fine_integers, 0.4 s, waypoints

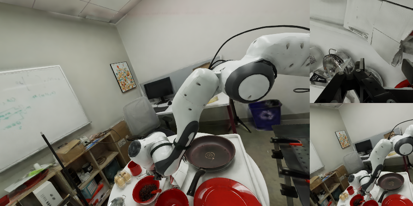R 738 177 87, 21 -48 -85, -22 82 -52, 62. Camera 260 602 626, 62 -76 -21, -77 -53 -35
73759,17723,8692,-4123,28619,-7927,6199

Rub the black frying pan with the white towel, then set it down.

73691,17530,8866,-4110,28584,-8017,6187
